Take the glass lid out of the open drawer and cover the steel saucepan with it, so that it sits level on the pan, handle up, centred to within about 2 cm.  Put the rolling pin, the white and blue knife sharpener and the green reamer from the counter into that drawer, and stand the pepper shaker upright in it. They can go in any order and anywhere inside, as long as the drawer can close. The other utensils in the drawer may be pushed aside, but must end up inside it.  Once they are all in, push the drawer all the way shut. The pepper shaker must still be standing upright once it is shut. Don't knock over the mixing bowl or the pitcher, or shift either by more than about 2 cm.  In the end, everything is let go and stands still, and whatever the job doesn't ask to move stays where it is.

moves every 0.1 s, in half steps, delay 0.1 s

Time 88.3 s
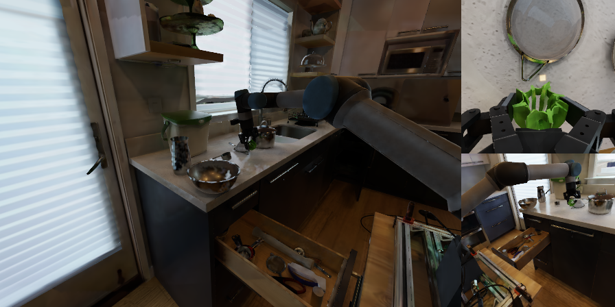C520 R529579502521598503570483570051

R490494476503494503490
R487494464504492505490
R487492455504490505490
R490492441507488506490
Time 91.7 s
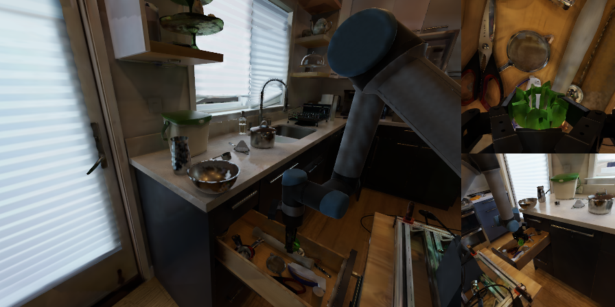C520 R560644384509600500540497592050

R528528449493498499490
R507510486
R501504497
R502502499
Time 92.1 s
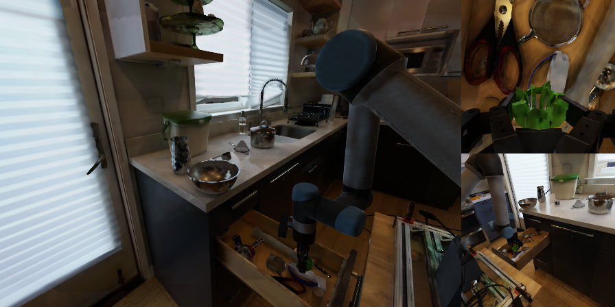C520 R565649374510599496539500592050

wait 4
R500514500
R500526500
R500534500
R500532500
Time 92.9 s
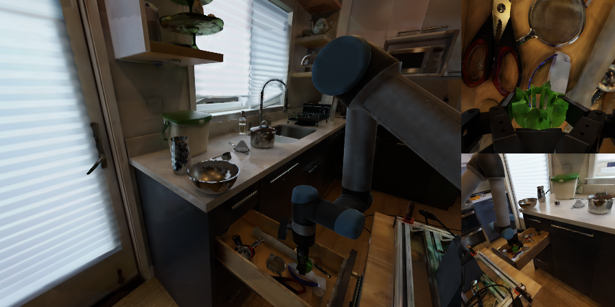C520 R565652374510599496539500592050

R500522500
R500516500
R500512500
R500510500
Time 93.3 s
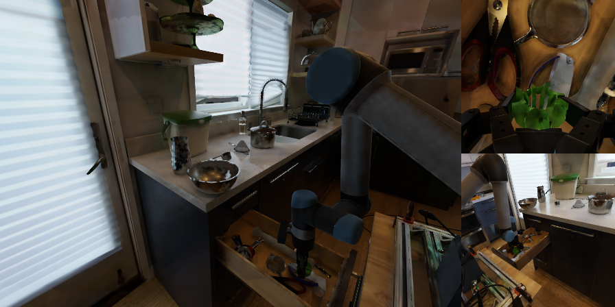C520 R565656374510599496539500592050

R500506500
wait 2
R499502503
hold
R498502501500502500516
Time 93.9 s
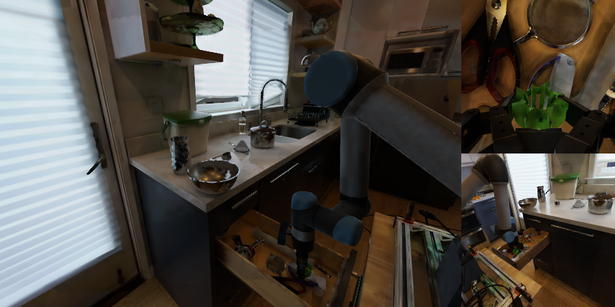C520 R565657374510599496539500592050

R500500500500500500516
R500500500500500500516
R500500500500500500511
hold
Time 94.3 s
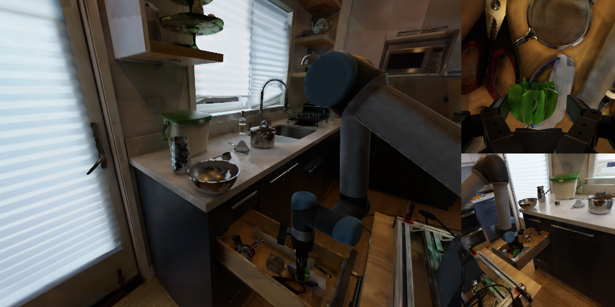C520 R565657374510599496539500592066

hold
hold
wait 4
R500488500
R500476500
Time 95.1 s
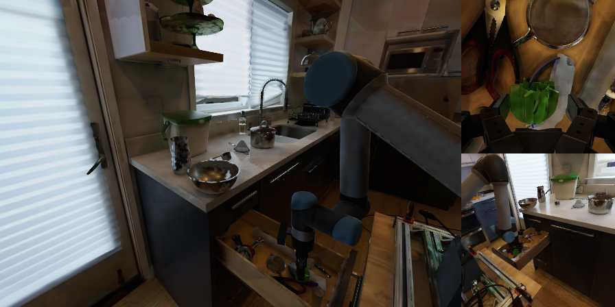C520 R565657374510599495539500592067

R498472501
R496472502
R496470502
R497470503
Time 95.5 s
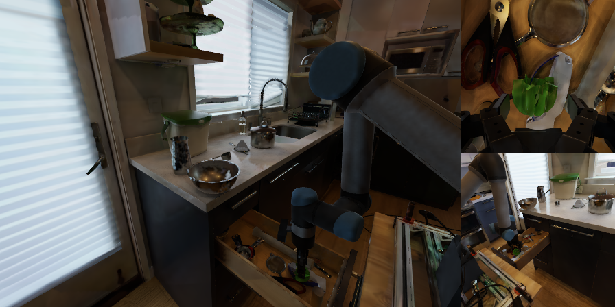C520 R565653374510599495539500592067

R499468503
R497468503
R498468501
R496482502
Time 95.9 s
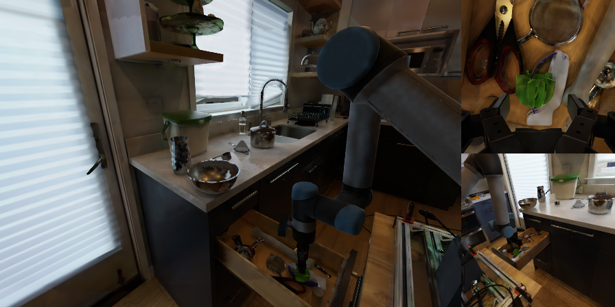C520 R565648374510599495539500592067

R498492501
R499496503
hold
hold
hold
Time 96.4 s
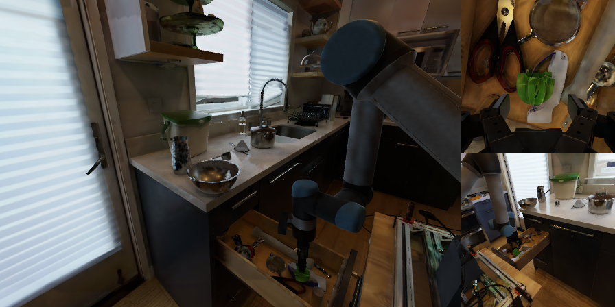C520 R565646374510599495539500592067

hold
R498494490
R497484462497508499500
R497468421494516496500
R500454384492524492500
R508446362492526491500
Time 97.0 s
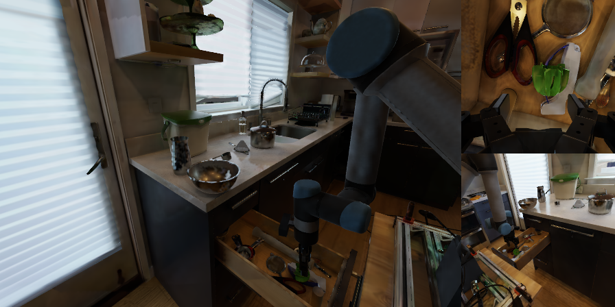C520 R564643365511599493545502589067

R519444351493528488500
R529446355493528488500
R535452369494526487500
R535462398495522489500
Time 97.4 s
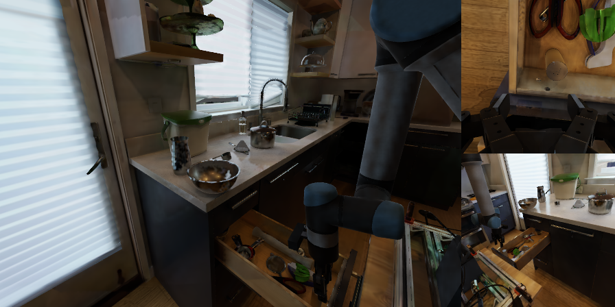C520 R568633339516598485560502580067

R525476432499514492500
R513488470498506496500
R503496492
hold
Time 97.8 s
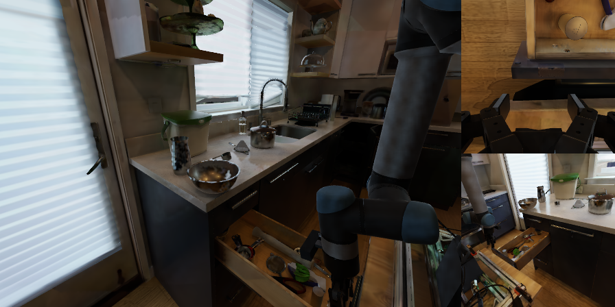C520 R572629328519596482566500575067

hold
hold
R501512497502500499467
R503524497502500499467
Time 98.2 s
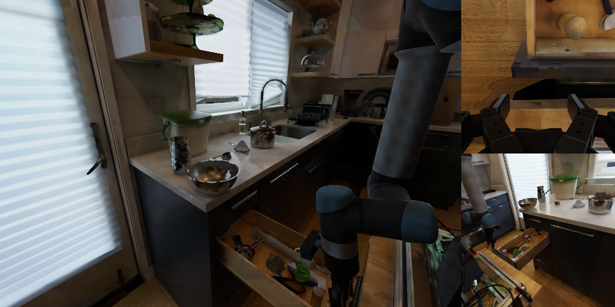C520 R572629328520596482566500575066

R503522497500500500469
R504522498500500500460
R504526498500500500466
R506524498500500500469
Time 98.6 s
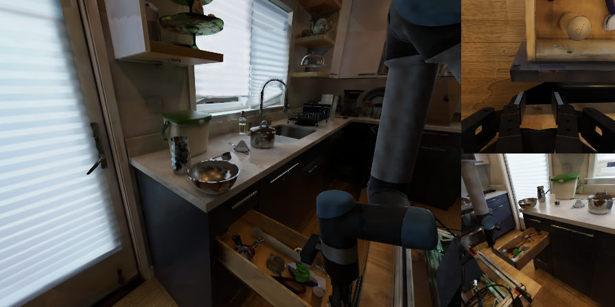C520 R573632328519597483566500575024

R505524496500500500484
R507526495
R507524495
R507524495
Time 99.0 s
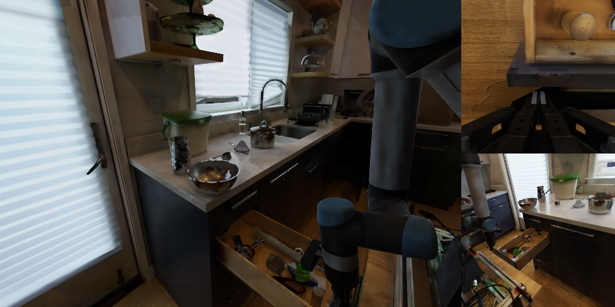C520 R573637327519597483566500575001

R507526495
R507524495
R499512503
R491502508
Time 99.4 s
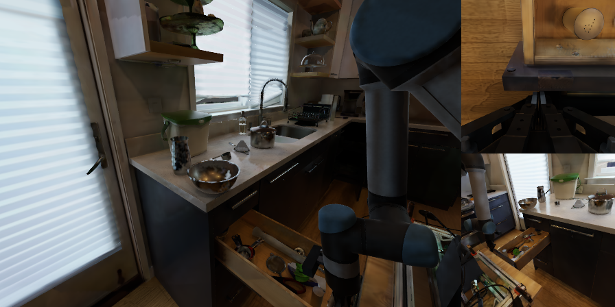C520 R574640326519597483566500575001

R483502516504500505499
R478502520508500509499
R473504524512500512499
R473504524512500512499
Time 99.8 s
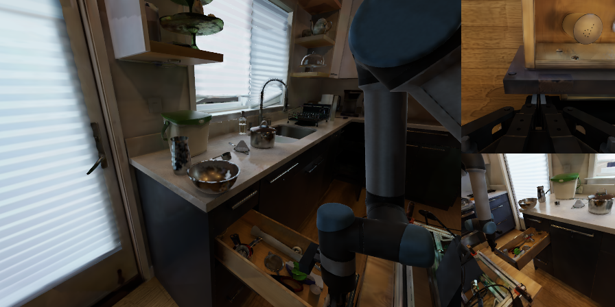C520 R571640329516598486566500575001

R475504524511500510499
R475502524509500511499
R477502523509500511499
R475504524510500513499
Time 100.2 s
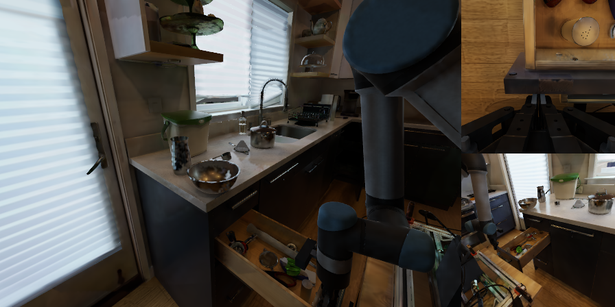C520 R566641333508599492566500575001

R475504524511500510499
R479504522510500509499
R479504522510500509499
R479504522509500511499
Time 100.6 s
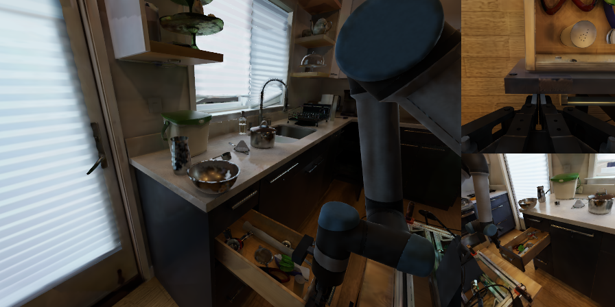C520 R562641337501600499566500575001

R475504524509500511499
R475504524511500510499
R476504521510500509499
R478504520508500509499
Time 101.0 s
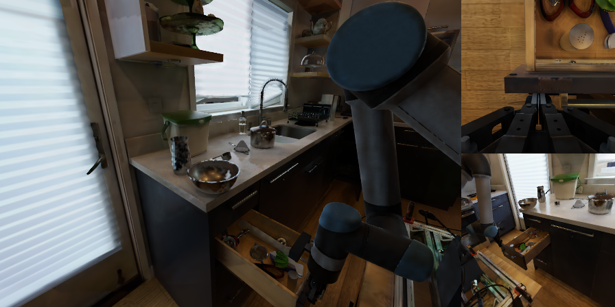C520 R558641341495600505566500575001

R476504521508500509499
R475504524508500509499
R473504524508500509499
R477504523508500508499
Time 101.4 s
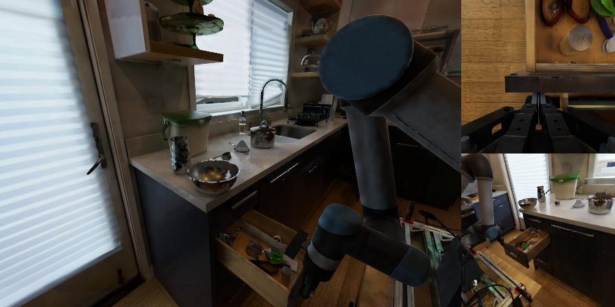C520 R553641345489599510566500575001

R477504523508500508499
R477504523507500506499
R475504524505500507499
R475504524507500506499
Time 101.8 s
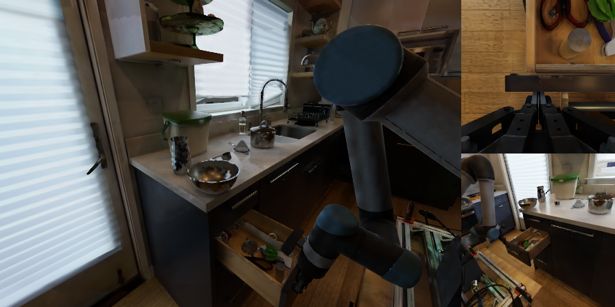C520 R549642349484598514566500575001

R477502523507500506499
R477502523508500508499
R477504523506500508499
R475504524506500508499
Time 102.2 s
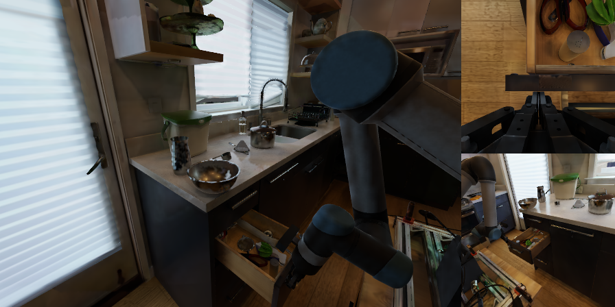C520 R545642352480596518566500575001

R475504524507500506499
R477504523507502506499
R477504523507502506499
R475504524505500507499
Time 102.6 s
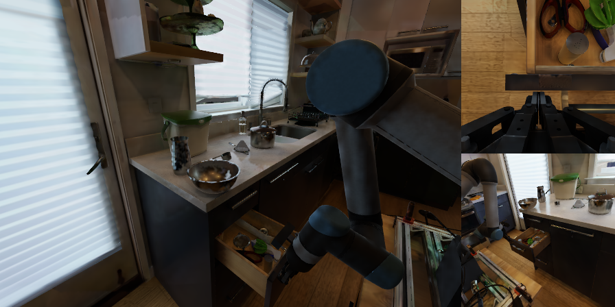C520 R540642356476595522566500575001

R475504524508500508499
R475504524508500508499
R477504523507500506499
R477504523505500507499
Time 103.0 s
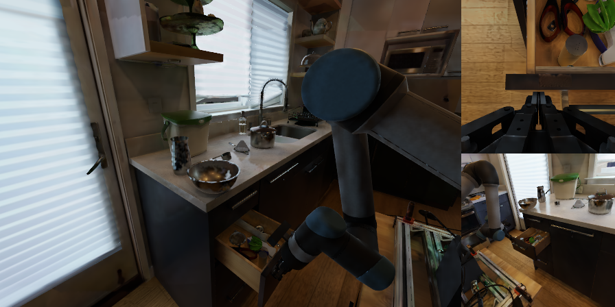C520 R536642360471592525566500575001

R477504523505500507499
R475504524508500508499
R475504524507500506499
R477504523508500508499
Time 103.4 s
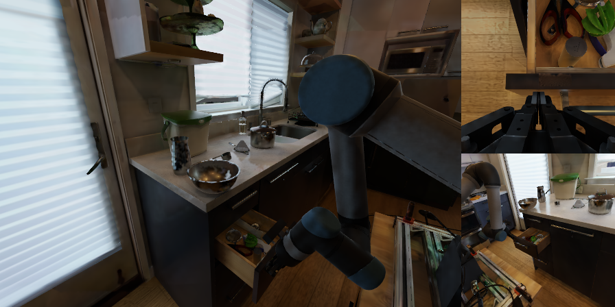C520 R531642364467590529566500575001

R479504522505500507499
R477504523508500508499
R475504524507500506499
R475504524508500508499
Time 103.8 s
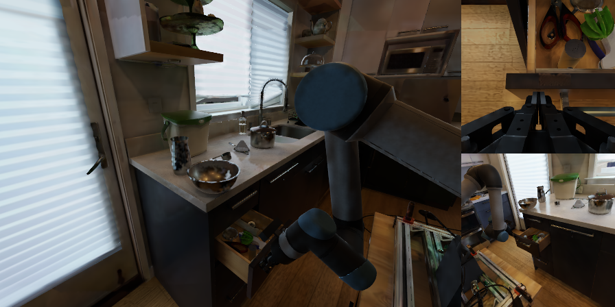C520 R527642368463587532566500575001

R477504523505500507499
R477504523505500507499
R477504523507500506499
R475506524508500508499
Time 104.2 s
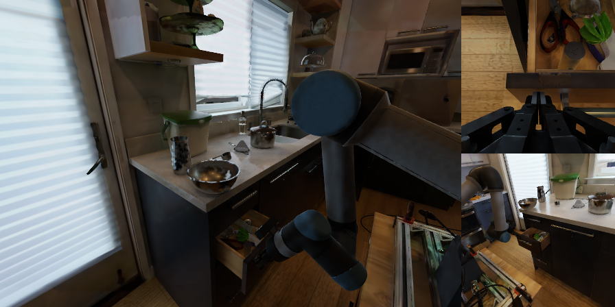C520 R522643372460584535566500575001

R477506523508500508499
R477504523505500507499
R479504522507500506499
R477504523507502506499
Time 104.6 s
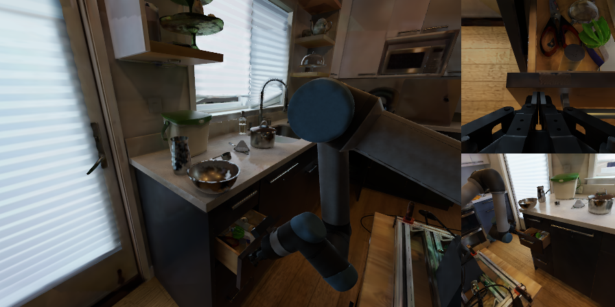C520 R518643376456581539566500575001

R477506523507502506499
R477506523505500507499
R477506523505500507499
R477504523508500508499
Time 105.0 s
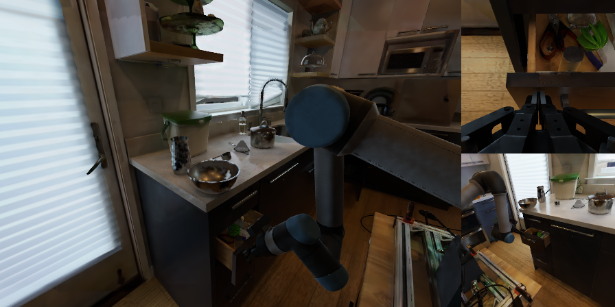C520 R513643380453577542566500575001

R477504523507500506499
R477504523507500506499
R476506521505500507499
R476506521506500508499
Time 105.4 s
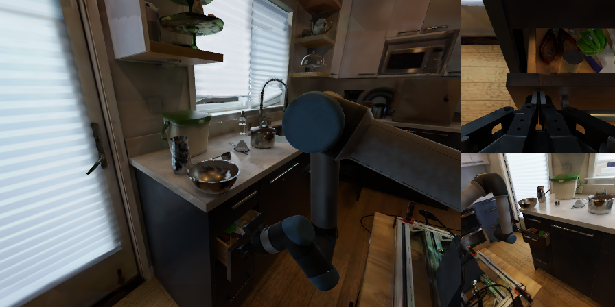C520 R509643384449574545566500575001

R479506522505500507499
R479504522506500504499
R480504519504500505499
R482506519504500505499
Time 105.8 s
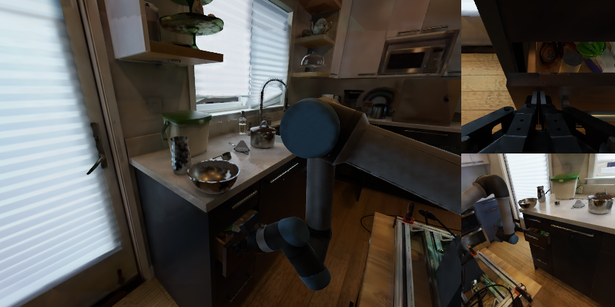C520 R504643388446570547566500575001

R485506515
R487506514503500503499
R490506511
R490504513
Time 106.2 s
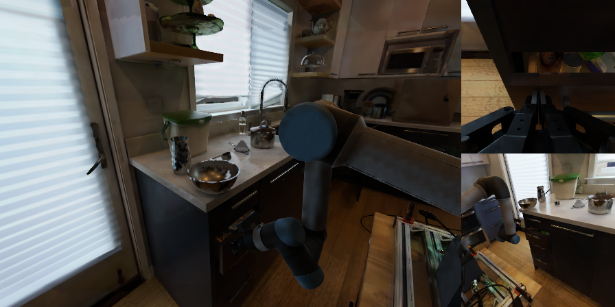C520 R501643391444568549566500575001

R491504510
R492504512
R491502510
R491502510
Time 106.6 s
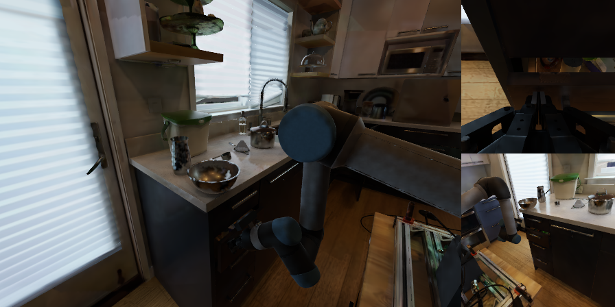C520 R499644393444567549566500575001

R492502508
R492502508
R494502507
R494502507
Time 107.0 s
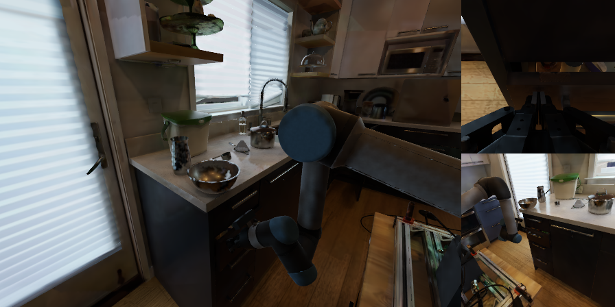C520 R498644394444567549566500575001

R496502506
R496502506
R496502506
R496502506
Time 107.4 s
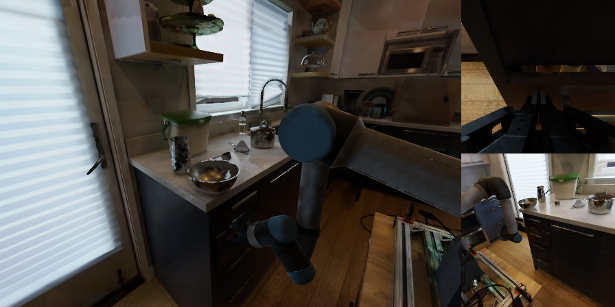C520 R497644395444567549566500575001

R496502506
R496502506
R496502506
R496502506
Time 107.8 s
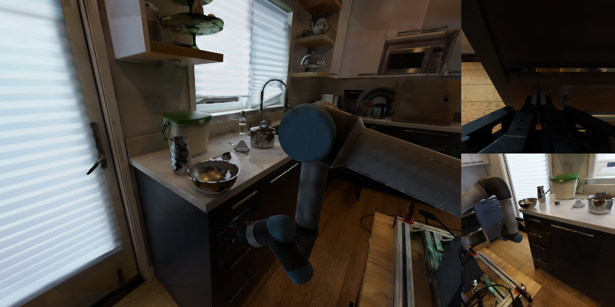C520 R496644395444567549566500575001

R496502506
R496502506
R498502505
R498502505
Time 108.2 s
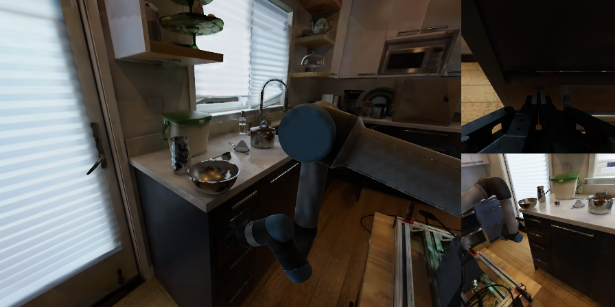C520 R495644396444567549566500575001

R500502504
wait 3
R499502503
R497502503
R497502503
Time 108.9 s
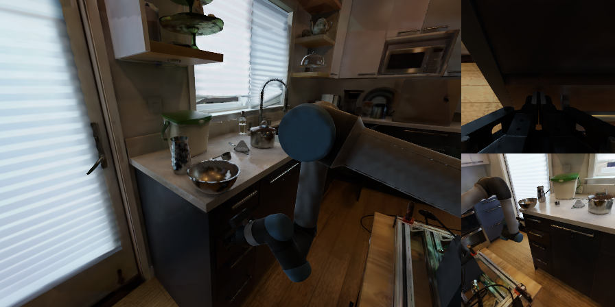C520 R495644397444567549566500575001

R497502503
R497502503
R497502503
R497502503
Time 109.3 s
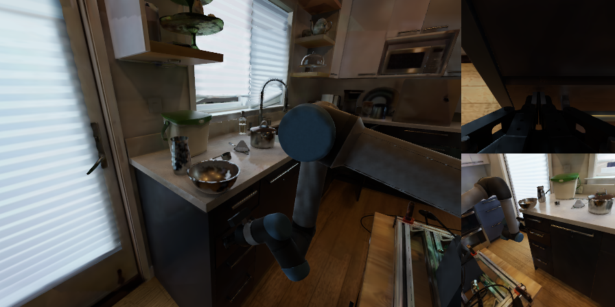C520 R494644397444567549566500575001

R497502503
R497502503
hold
hold
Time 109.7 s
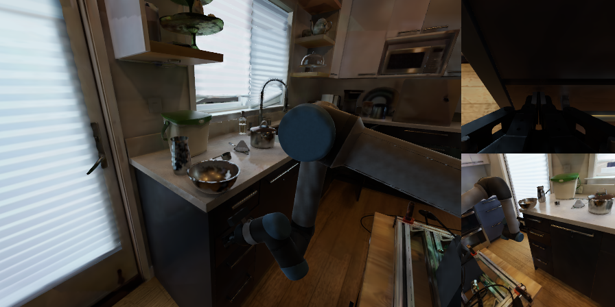C520 R494644398444567549566500575001

hold
hold
R509498492500500500516
R517496484500500500516
R522494480500500500515
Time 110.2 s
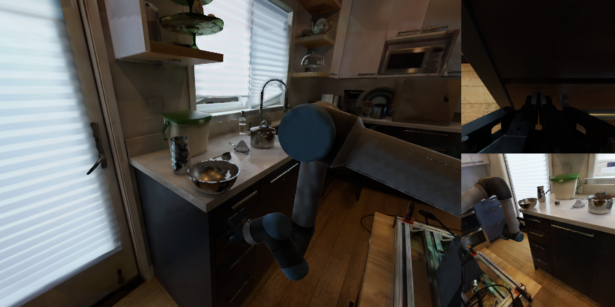C520 R495644397444567549566500575008

R517492484
R515488485500500500530
R512486486501500502530
R510484487501500502528
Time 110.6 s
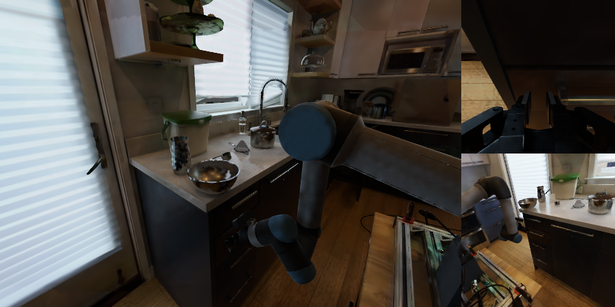C520 R498643394445568549566500575025

R508486488501500502515
R505488491
R505488491500500500530
R505488491500500500530
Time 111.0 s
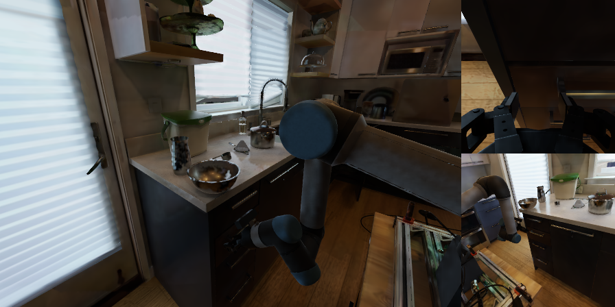C520 R500642393445567549566500575048

R507488491500500500528
R505488491501500502514
R503488492
R503488492
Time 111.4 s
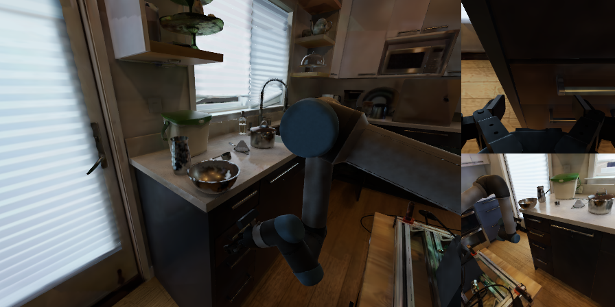C520 R501641392445568549566500575076

R504488494
R502490495
R498480496502500499509
R497470497502500499509
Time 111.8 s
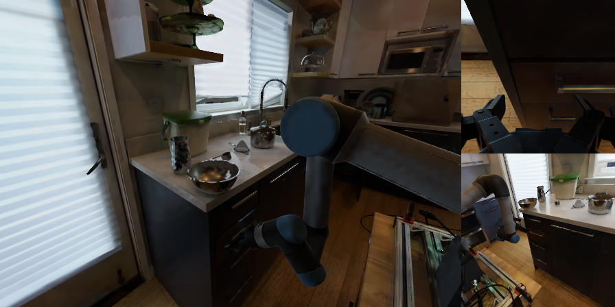C520 R502640391445567549566500575077

R497472499500500500508
R499484498
R499494498
R499494498
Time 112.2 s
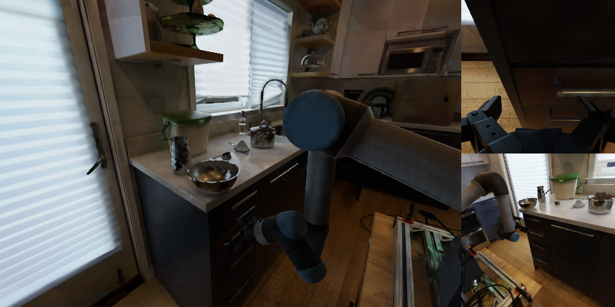C520 R502637391445568549566500575085

R497494499
R497494499
R497496499
hold
hold
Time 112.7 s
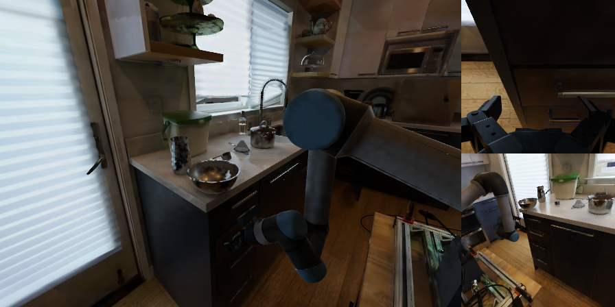C520 R502637391445567549566500575085

hold
hold
hold
hold
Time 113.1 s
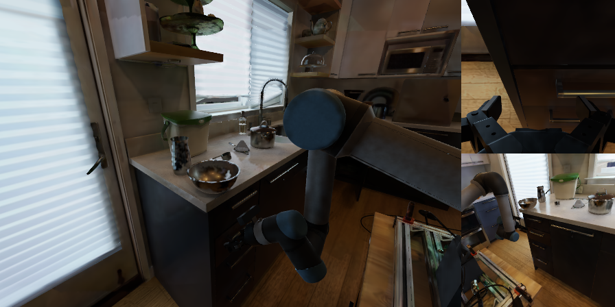C520 R502636391445567549566500575085

hold
hold
hold
hold
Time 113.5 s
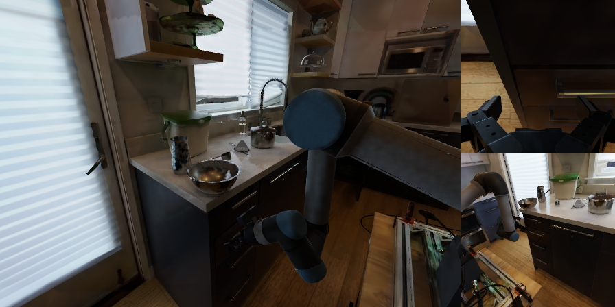C520 R502636391445567549566500575085

hold
hold
hold
hold
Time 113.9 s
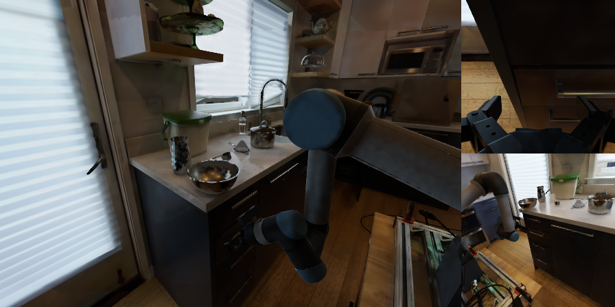C520 R502636391445567549566500575085

done
